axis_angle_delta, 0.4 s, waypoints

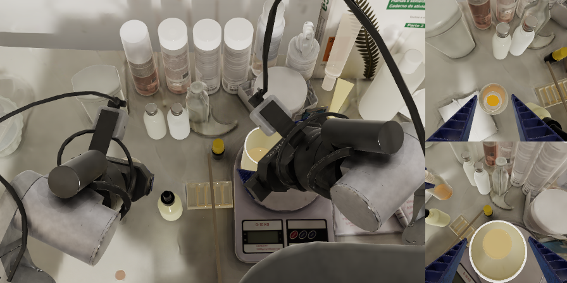R 406 -20 113, 42 47 -77, 74 -67 0, 99. L 383 202 82, 55 -10 -83, -19 -98 0, 55. Camera 114 51 865, 38 1 -93, 3 -100 0

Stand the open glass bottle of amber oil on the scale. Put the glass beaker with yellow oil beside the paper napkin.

right position: 0.0 0.0 -0.2; rotation: -0.78 0.35 -0.52 0.7; gripper: 2.7
left position: 0.0 -0.2 -0.2; rotation: 0.63 0.77 -0.12 0.1; gripper: 0.0
